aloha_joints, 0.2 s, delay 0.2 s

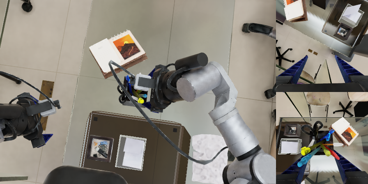R joints -52 -50 39 -89 -87 75 -144, 404 -100 143, -1 56 -83, 100 3 0, 78. L joints -18 79 -29 -137 67 63 94, 271 193 145, 19 -35 -92, -88 -47 0, 99. Camera 163 -99 1359, 19 2 -98, 14 -99 1
[-0.316, 1.375, -0.499, -2.394, 1.177, 1.093, 1.634, 0.95, -0.899, -0.871, 0.681, -1.556, -1.519, 1.305, -2.516, 0.75]

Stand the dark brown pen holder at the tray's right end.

[-0.316, 1.375, -0.499, -2.394, 1.177, 1.093, 1.634, 0.95, -0.902, -0.874, 0.674, -1.558, -1.522, 1.305, -2.517, 0.58]
